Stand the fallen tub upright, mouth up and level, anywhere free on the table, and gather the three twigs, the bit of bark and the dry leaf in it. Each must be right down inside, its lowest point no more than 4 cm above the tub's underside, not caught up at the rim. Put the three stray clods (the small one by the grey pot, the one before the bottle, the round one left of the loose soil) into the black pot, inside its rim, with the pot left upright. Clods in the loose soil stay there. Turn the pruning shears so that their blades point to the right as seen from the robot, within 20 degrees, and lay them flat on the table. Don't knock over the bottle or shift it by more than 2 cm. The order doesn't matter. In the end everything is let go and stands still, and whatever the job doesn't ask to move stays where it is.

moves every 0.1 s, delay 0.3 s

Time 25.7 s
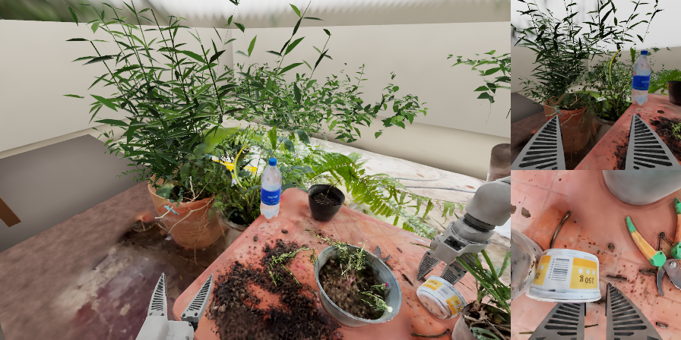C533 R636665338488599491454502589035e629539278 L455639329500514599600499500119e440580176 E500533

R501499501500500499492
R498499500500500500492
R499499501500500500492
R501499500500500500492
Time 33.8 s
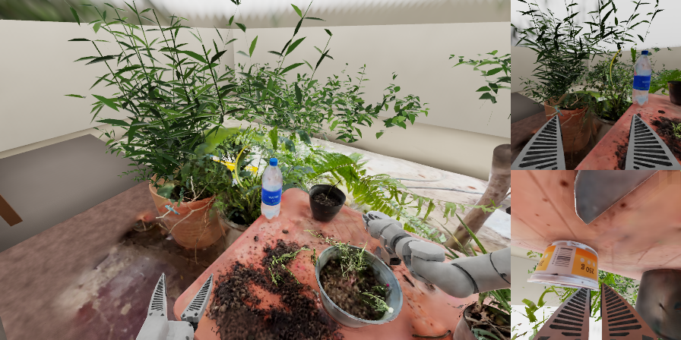C533 R616658405509543590401512504030e626555278 L455639329500514599600499500119e440581176 E500533

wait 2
R500494498
R499488496
R501482496
R501482497
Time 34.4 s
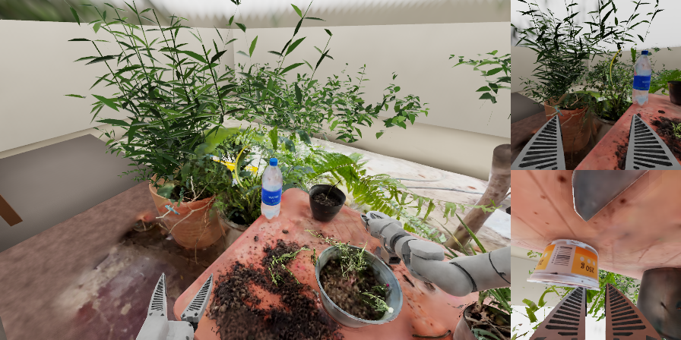C533 R616657405509543590401512505031e626555277 L455639329500514599600499500119e440581176 E500533

R502485498
R502485498500500499495
R501484496500500499495
R501481497501500499494
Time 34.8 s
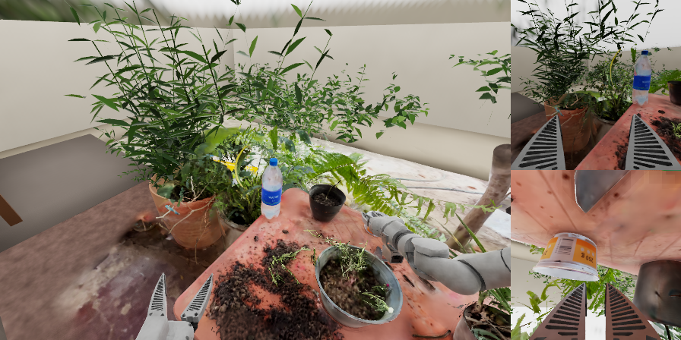C533 R616653403509543590401511505031e628551275 L455639329500514599600499500119e440581176 E500533

R502481497
R502485498
R502490499
R501496500
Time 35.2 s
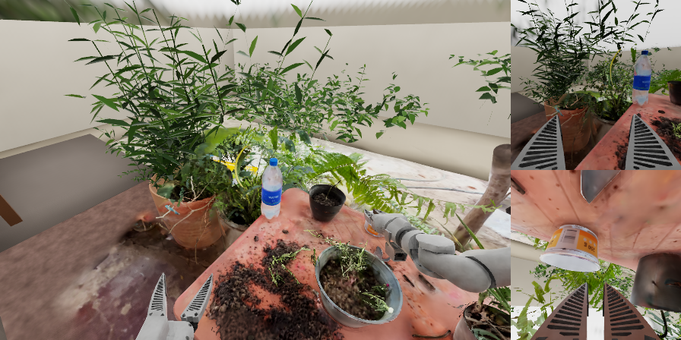C533 R615647402510544589401512505024e630548272 L455639329500514599600499500119e440581176 E500533

R501498500
hold
hold
hold
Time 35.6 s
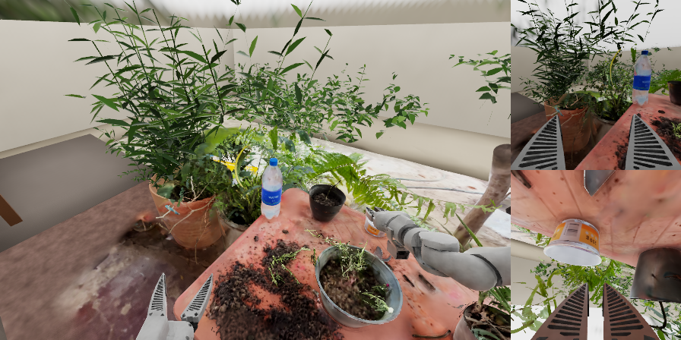C533 R616645401510543590401512505024e631546271 L455639329500514599600499500119e440581176 E500533

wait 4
R499500500499499500500e500499499
R497501503498497499500e500498501
R494502508497494497500e499496504
R494503512494492495500e499494506
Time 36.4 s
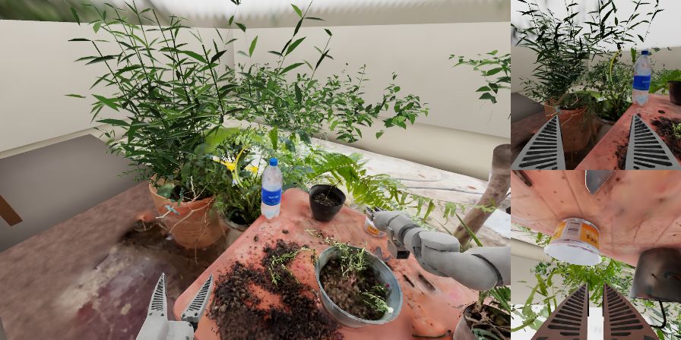C533 R616645401510543590401512505024e631546271 L455639329500514599600499500119e440581176 E500533

R494503513492490494500e499492508
R495500515491490493500e498490509
R499499514490490493500e498488510
R503499510488490493500e498487511
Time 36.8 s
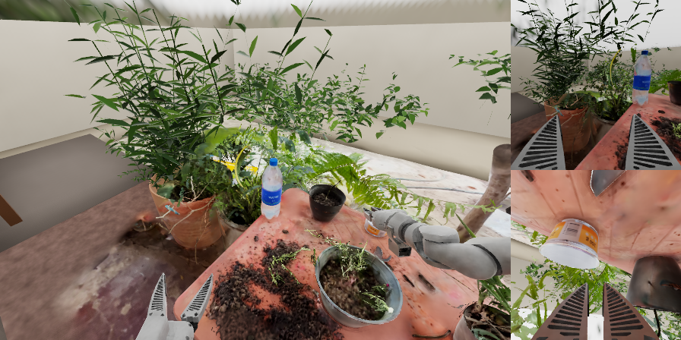C533 R614647403504550587402517495024e631544272 L455639329500514599600499500119e440581176 E500533

R510497506487492493500e498485510
R514493502486493494500e497484510
R517490497486495495500e497483509
R520486493486497496500e497483508
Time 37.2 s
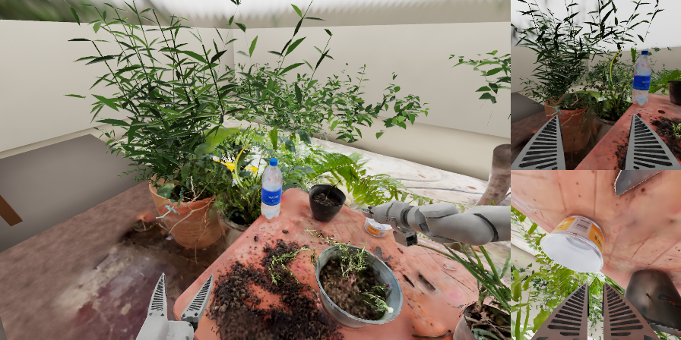C533 R614650406498564577406524478024e630540275 L455639329500514599600499500119e440581176 E500533

R519483490487498497500e498484507
R518481489488500498500e498485506
R516481488490501500500e498487505
R512483489492501500500e498488504
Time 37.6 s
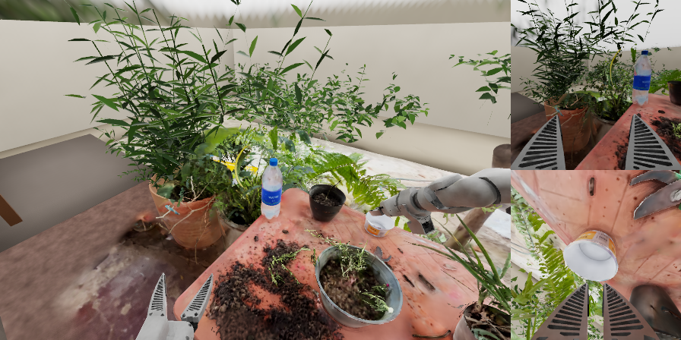C533 R622648402498579562409524466024e629534279 L455639329500514599600499500119e440581176 E500533

R510486491494501500500e498491503
R505491494496501500500e499495502
R502495498e499498501
R498496501
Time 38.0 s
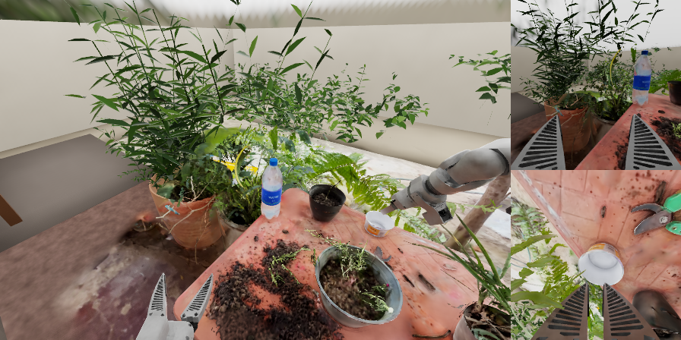C533 R628642397499586550409520464024e628529280 L455639329500514599600499500119e440581176 E500533

R498497502
R498497502
R498498502
R498498502
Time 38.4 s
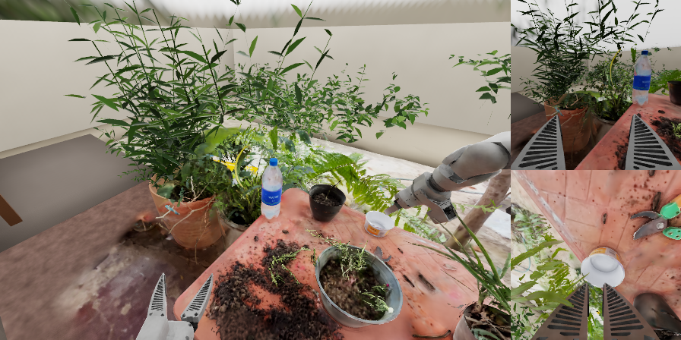C533 R629641395500588548409520464024e628528281 L455639329500514599600499500119e440581176 E500533

R498498501
hold
hold
R504509486496501501500e500501500
R515532449485503501500e500504499
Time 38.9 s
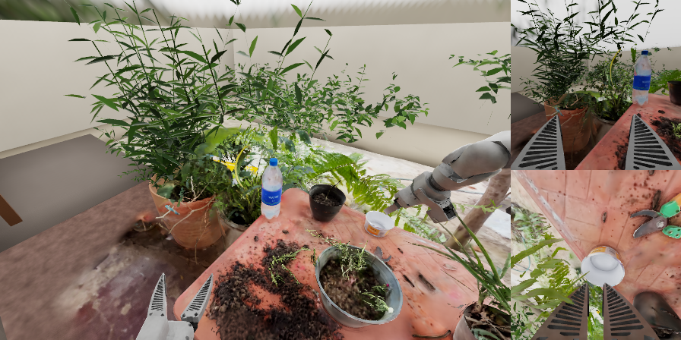C533 R629641395500588548409520464024e628528281 L455639329500514599600499500119e440581176 E500533

R528553404473507501500e501508498
R532557375466510501500e502511496
R527543380469510502500e502510496
R517525415479508502500e502507496
R509510461491504500500e501504498
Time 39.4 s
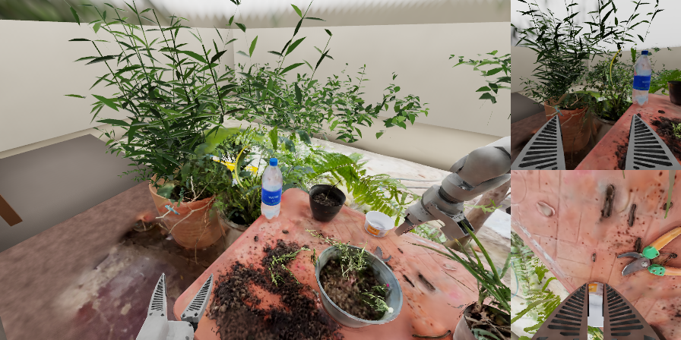C533 R635654371500597525406509466024e628530281 L455639329500514599600499500119e440581176 E500533

R503504487497501500500
R502503494
R502503496
R502502497
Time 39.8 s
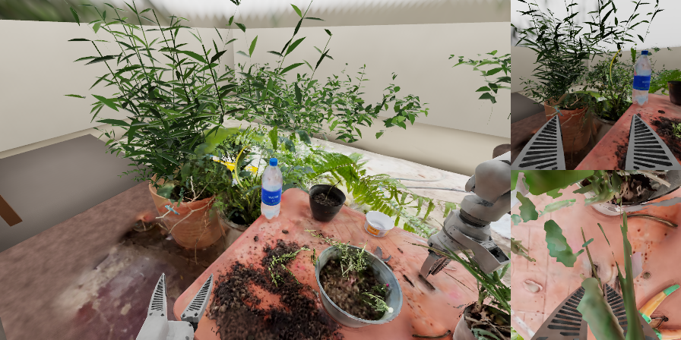C533 R640662345499600502404500473024e629532280 L455639329500514599600499500119e440581176 E500533

R501502497
R501502497
R501501497
hold
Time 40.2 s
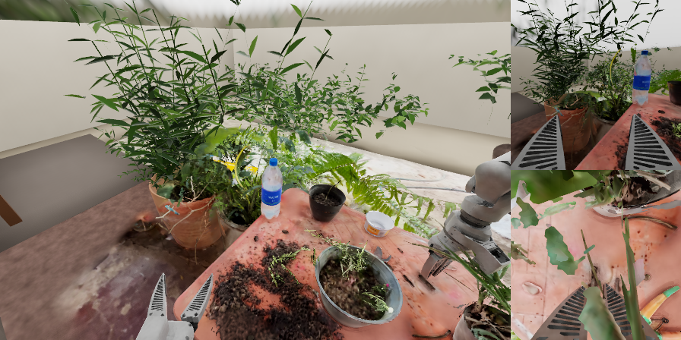C533 R640662344499600501404499473024e629532280 L455639329500514599600499500119e440581176 E500533

hold
hold
R501506499
R502511498
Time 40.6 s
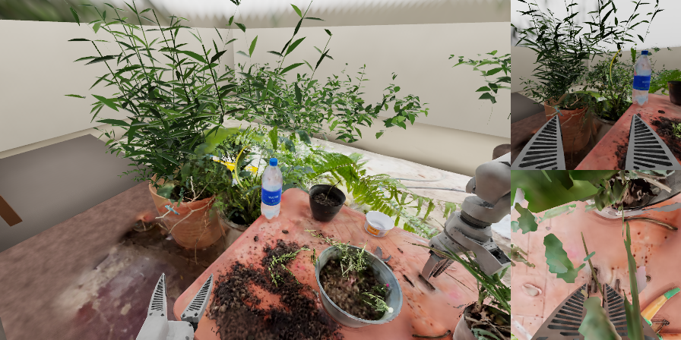C533 R641662343499600500404499473024e629532280 L455639329500514599600499500119e440581176 E500533

R503514497
R501514498
R500514499
R498510501
R497506502
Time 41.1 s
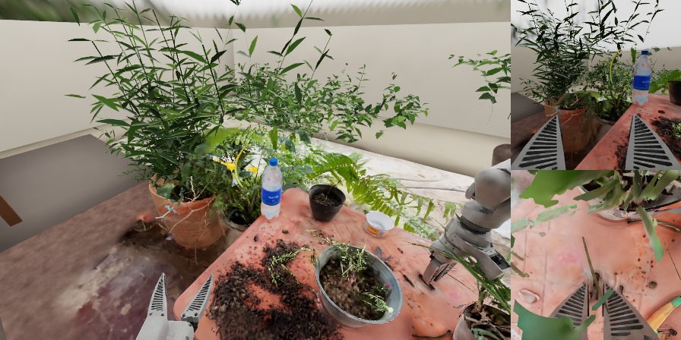C533 R642667342500600500404500473024e629534280 L455639329500514599600499500119e440581176 E500533

R496503503
R496501504501501500495
R496499504501501500495
R495499503501501501495
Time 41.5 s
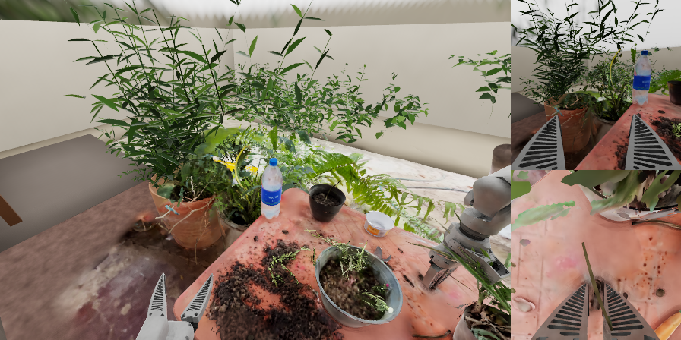C533 R643671340500600500404500473024e628536280 L455639329500514599600499500119e440581176 E500533

R496499502500501501495
R496498503500501501495
R497499501500500501495
R499500500500500501495
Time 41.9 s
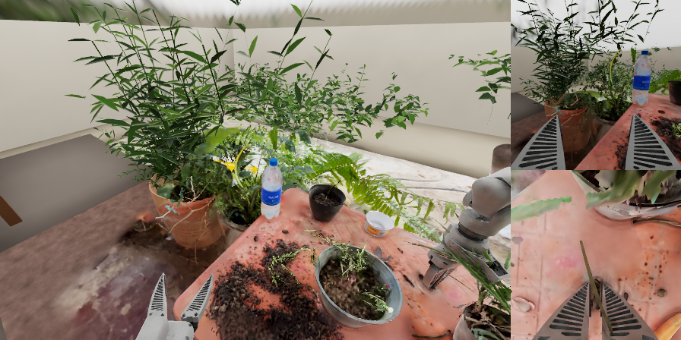C533 R643671341501600500404501473016e628536280 L455639329500514599600499500119e440581176 E500533

R500500500500500500495
R501500501500500500495
R500500501500500500495
R499500500500500500495
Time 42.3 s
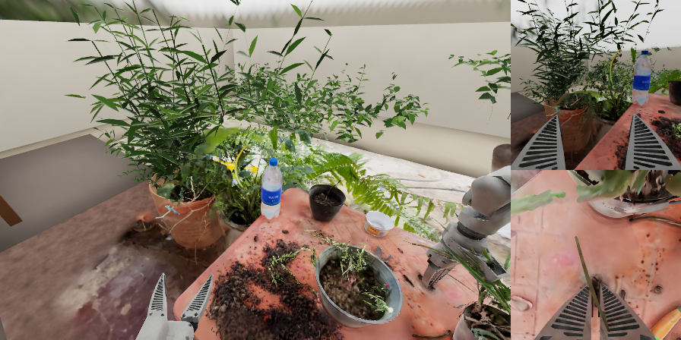C533 R642671341499600500403500474010e628536281 L455639329500514599600499500119e440581176 E500533

R500494500500500500509
R500488500
R501483500
R503483498
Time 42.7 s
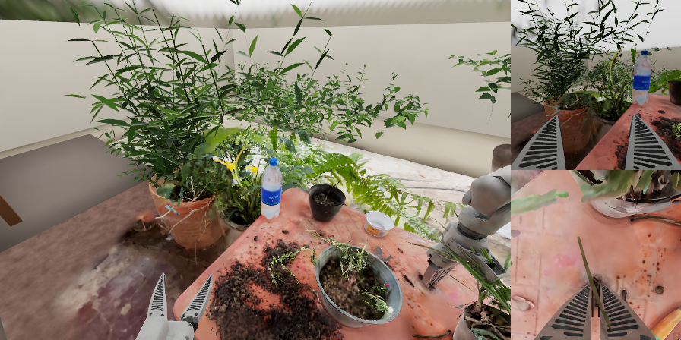C533 R642671342500600500403500474009e628536280 L455639329500514599600499500119e440581176 E500533

R503483498
R503483498
R502483499
R502485499
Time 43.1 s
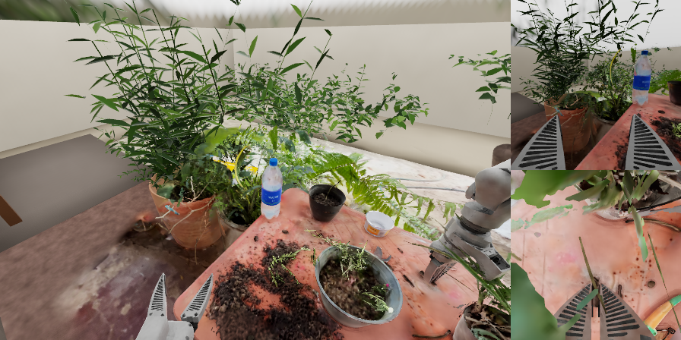C533 R641665342499600500403499474010e629533279 L455639329500514599600499500119e440581176 E500533

R503492498
R503497498
R503499497
R503499497
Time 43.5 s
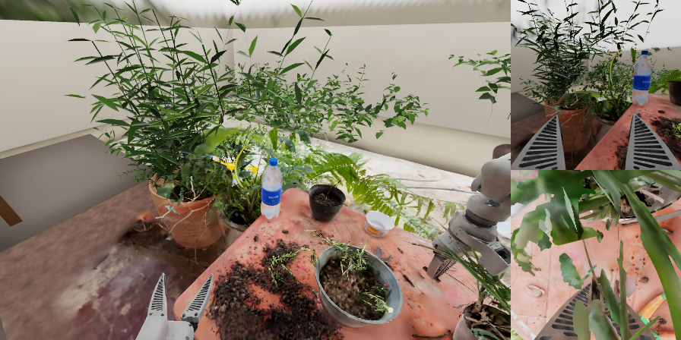C533 R641660342499600501403499474010e630531278 L455639329500514599600499500119e440581176 E500533

R503499497
R503500497
R502500498
R501500499
hold
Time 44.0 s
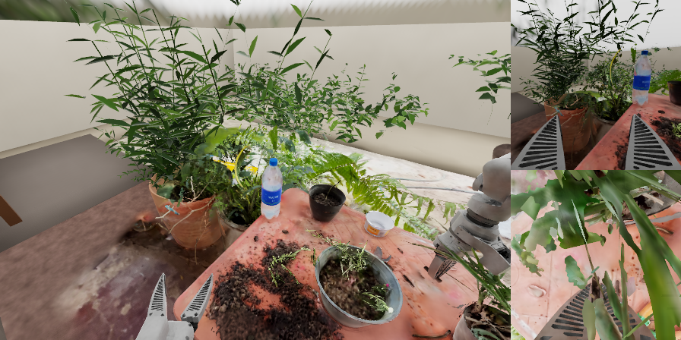C533 R642659342499600500403499474010e630531277 L455639329500514599600499500119e440581176 E500533

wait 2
R503497507501499499500e499499502
R508493528503497496500e494498514
R510487556506494494500e485497530
R502483580508491493500e476499543
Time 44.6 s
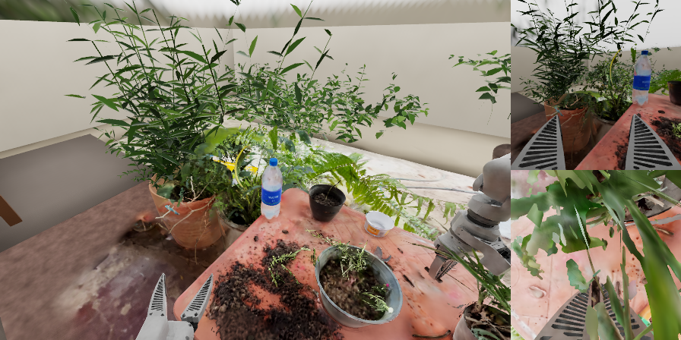C533 R642659342500600500403500474010e629531279 L455639329500514599600499500119e440581176 E500533

R488483593510488493500e468504548
R469486594510486495500e463509547
R456491584508487497500e461513542
R453495568507488499500e464514533
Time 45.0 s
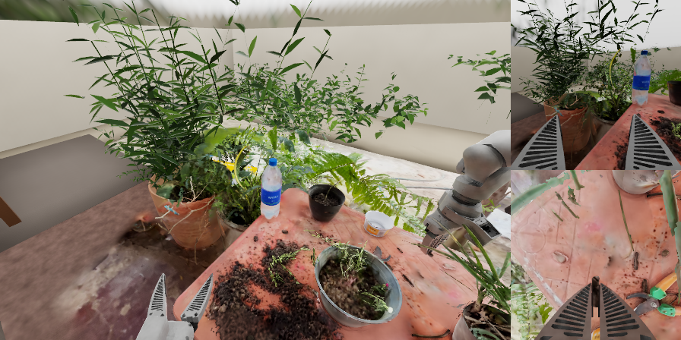C533 R645653365508599509406511466010e623530289 L455639329500514599600499500119e440581176 E500533

R463500542504492500500e476511519
R480502517502496500500e489506508
R492503505
R497502501
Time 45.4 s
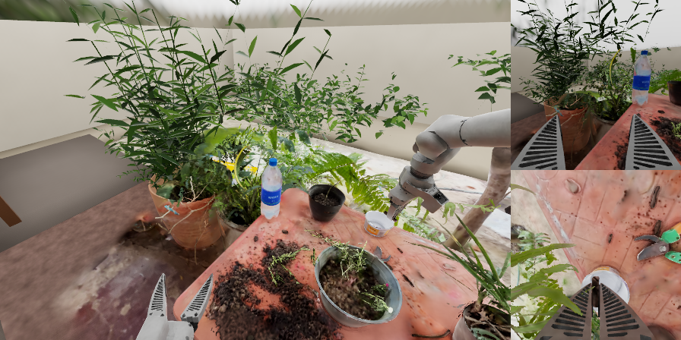C533 R631648395509597522413519454010e610533304 L455639329500514599600499500119e440581176 E500533

R498501501
R498501501
R498501501
R498501500
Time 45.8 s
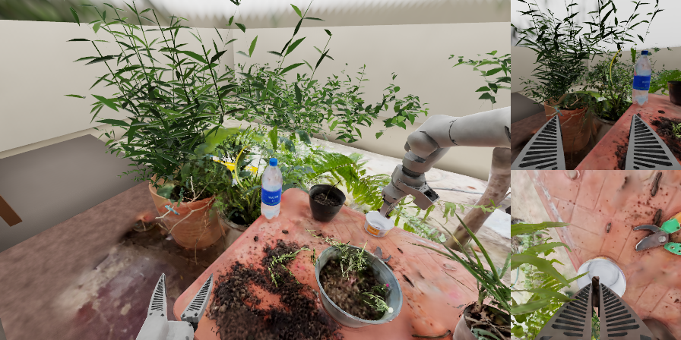C533 R628649398509597523415519452010e608535305 L455639329500514599600499500119e440581176 E500533

hold
hold
hold
hold
hold
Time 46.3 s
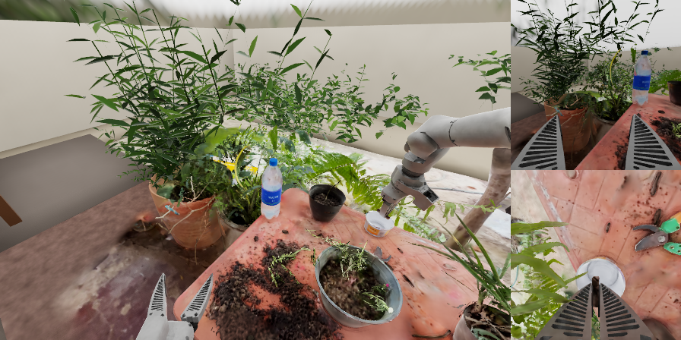C533 R628649398509597523415519452010e608535305 L455639329500514599600499500119e440581176 E500533

R500506501
R500512501
R499516500
R498517500
R497517500
R497517499
R497517499
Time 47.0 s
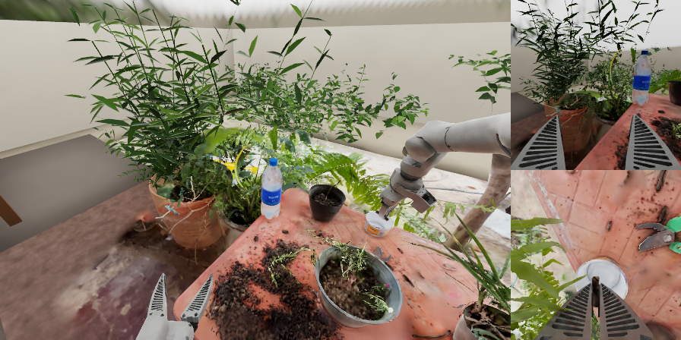C533 R629653399509597523415520452010e607538306 L455639329500514599600499500119e440581176 E500533

R497517499
R496517499
R496517499
R496511499499501501514
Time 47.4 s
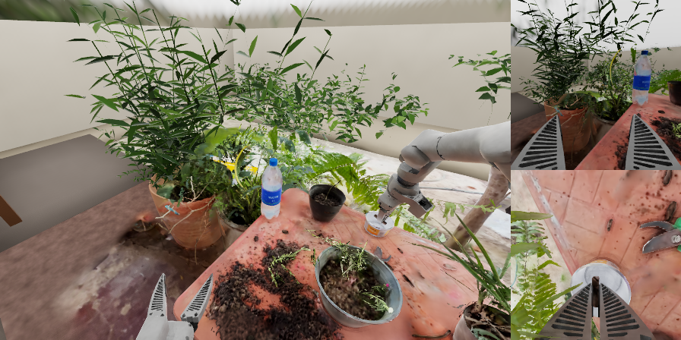C533 R629659399510597523415520452010e605543307 L455639329500514599600499500119e440581176 E500533

R497505499499501501513
R497502499500500501508
R498501498
hold
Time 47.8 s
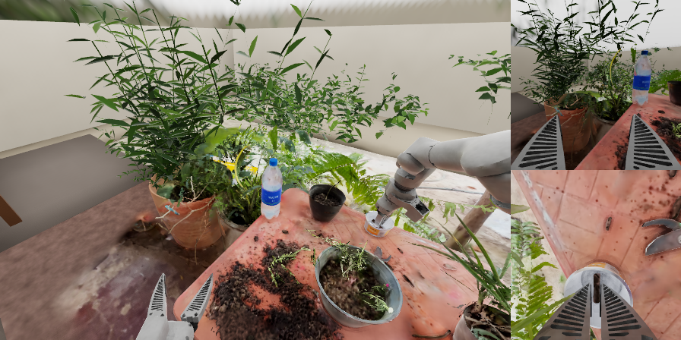C533 R628663399509597523415520452018e602548307 L455639329500514599600499500119e440581176 E500533

R499498502
R499493501
R498488500
R501484500
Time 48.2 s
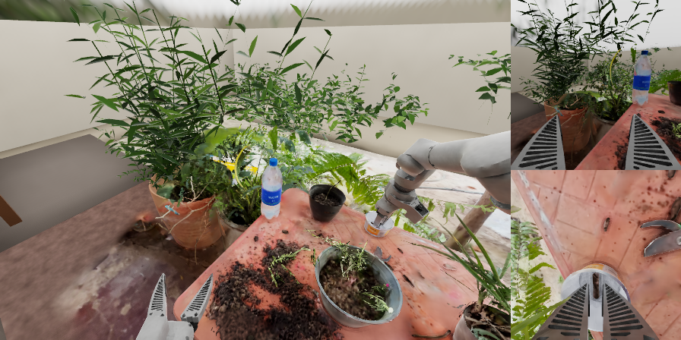C533 R628664399509597523415519452022e602548307 L455639329500514599600499500119e440581176 E500533

R503484498
R504484498
R504484498
R505488497
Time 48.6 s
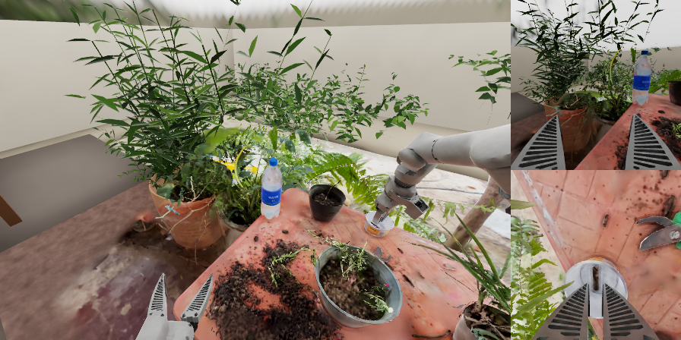C533 R626660400508597523415518451022e604545307 L455639329500514599600499500119e440581176 E500533

R505488497
R505486497
R506484498
R506484498
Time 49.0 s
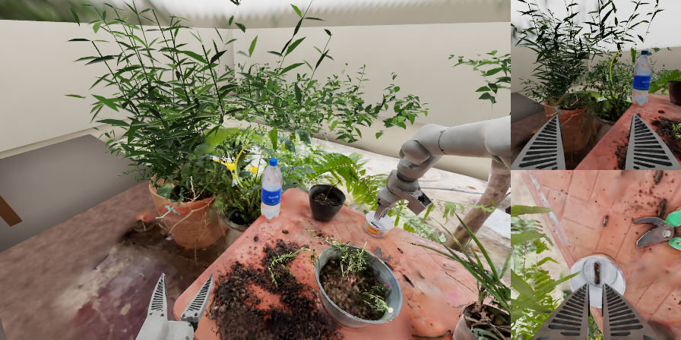C533 R626654400507597523414518452022e605540307 L455639329500514599600499500119e440581176 E500533

R505485497
R505485496
R506488496
R505494497
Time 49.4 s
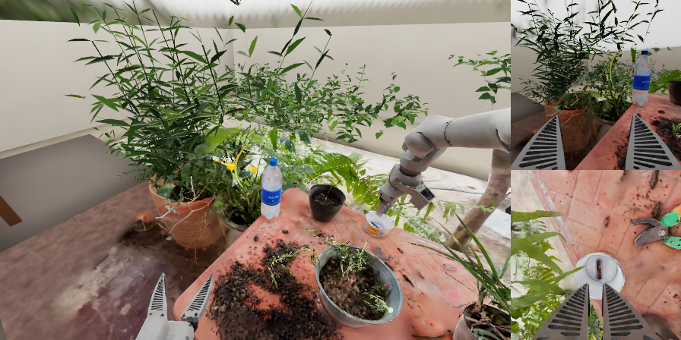C533 R626649400507597524414518452022e607536306 L455639329500514599600499500119e440581176 E500533

R505499497
R505501496
R505501496
R505501496
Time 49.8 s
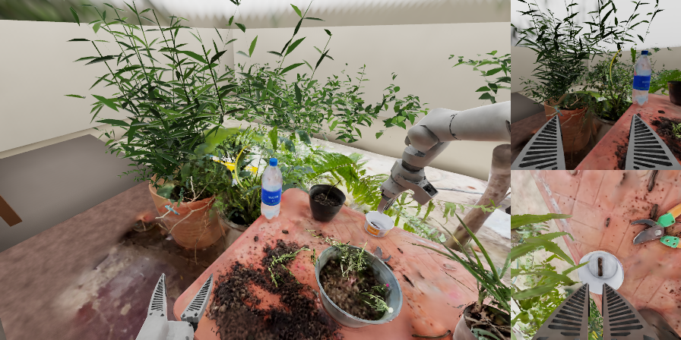C533 R626645400507597524414518452022e608533306 L455639329500514599600499500119e440581176 E500533

R505501496
R504500498
R502500499
hold
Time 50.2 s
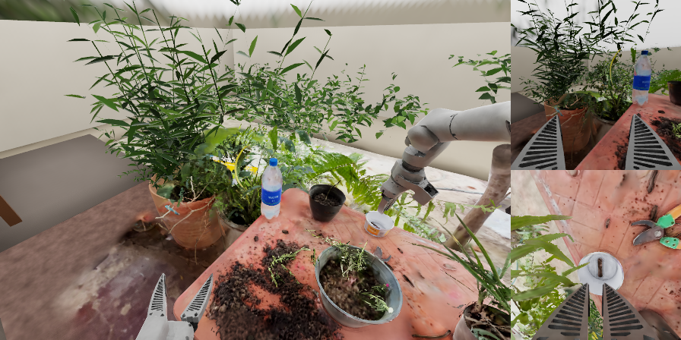C533 R627645399508597523414518452022e608533306 L455639329500514599600499500119e440581176 E500533

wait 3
R503505489498502500500e503499497
R510517460494506501500e513497489
R511531424488511503500e524495479
R507538395484514505500e530495471
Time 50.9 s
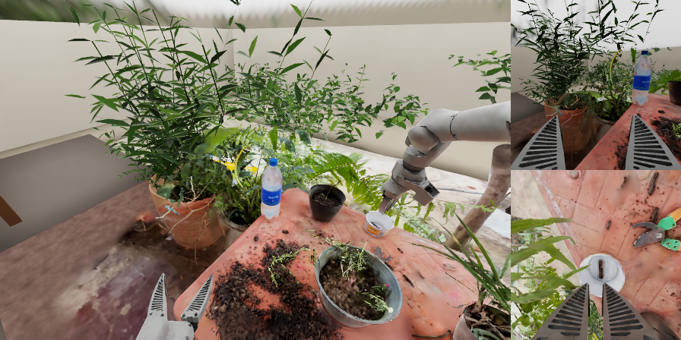C533 R628645398509597522414519452022e609533305 L455639329500514599600499500119e440581176 E500533

R496536385482513506500e530496468
R487526397484510506500e524498471
R485514432489507505500e516499480
R490504471496503503500e507500491
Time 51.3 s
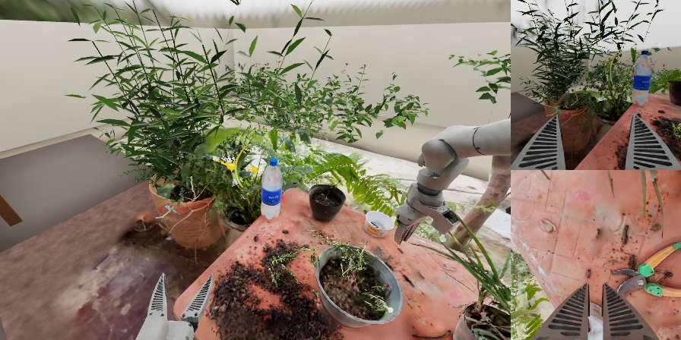C533 R632658366508600504408509462022e617531298 L455639329500514599600499500119e440581176 E500533

R495501495
R496500500
R496500501
R496500501
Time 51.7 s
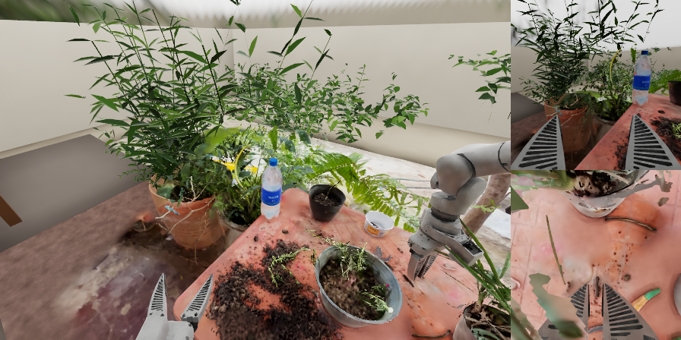C533 R629663343504599490405501468022e623531290 L455639329500514599600499500119e440581176 E500533

R496500501
R498500501
hold
hold
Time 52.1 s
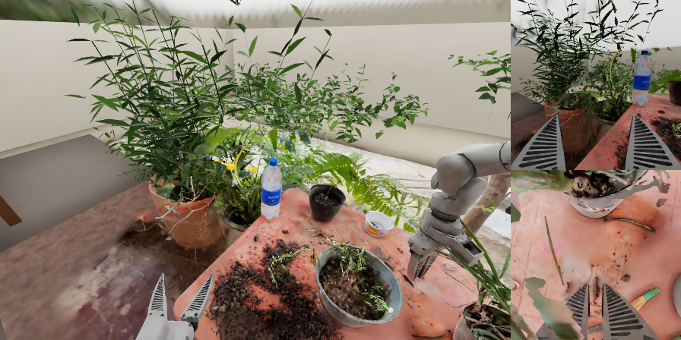C533 R629663343503599491405500469022e623531290 L455639329500514599600499500119e440581176 E500533

hold
R499506501
R499512502
R499514500
R497513501
R497514502
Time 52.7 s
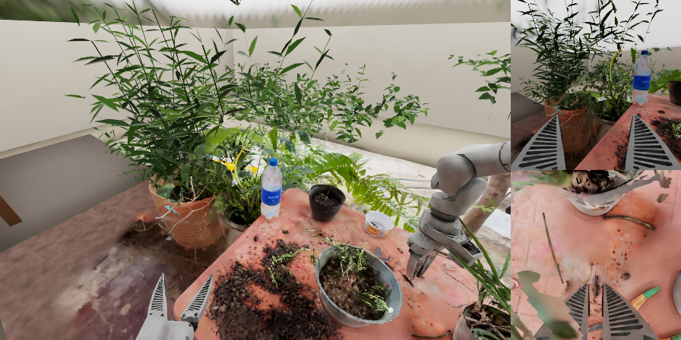C533 R629664343503600491405500469022e623531290 L455639329500514599600499500119e440581176 E500533

R497511502
R497507500
R497505501
R498504501
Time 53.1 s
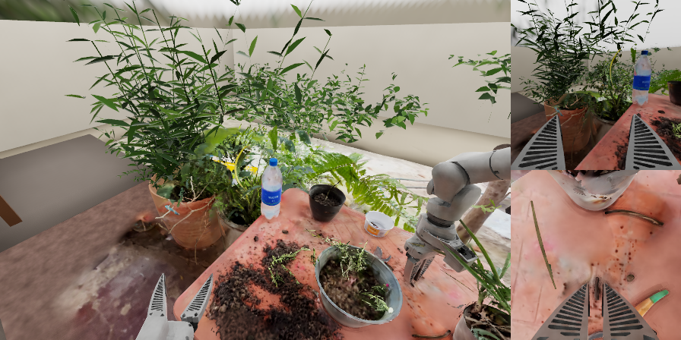C533 R629669344503600491405500469022e621534292 L455639329500514599600499500119e440581176 E500533

R498503501
R498501501500500500495
R497501502500500500495
R498501501500500500495
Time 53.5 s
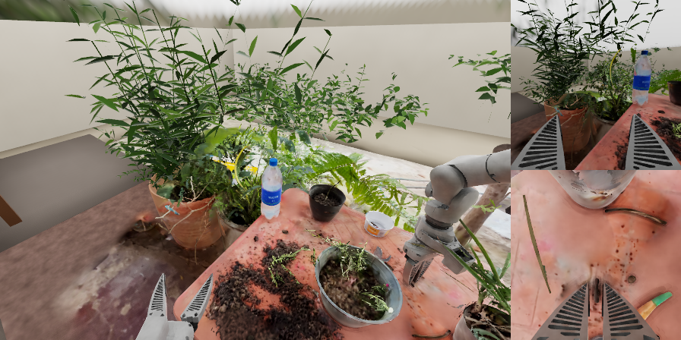C533 R629671344503600491405500469022e621535292 L455639329500514599600499500119e440581176 E500533

R499501500500500500495
R499500500500500500495
R500500500500500500495
R500500500500500500495
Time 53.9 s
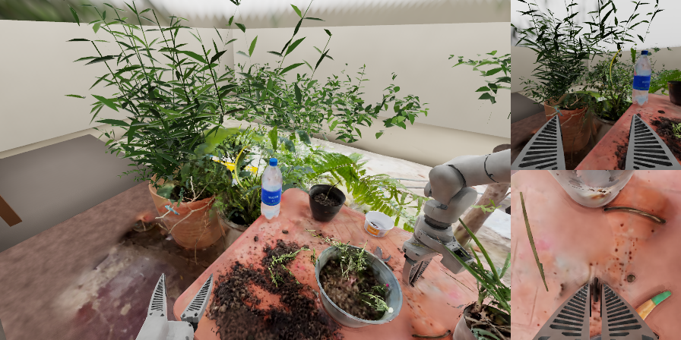C533 R628671344503600491405500469015e621536293 L455639329500514599600499500119e440581176 E500533

R500500500500500500495
R500500500500500500495
R500500500500500500495
R500500500500500500495
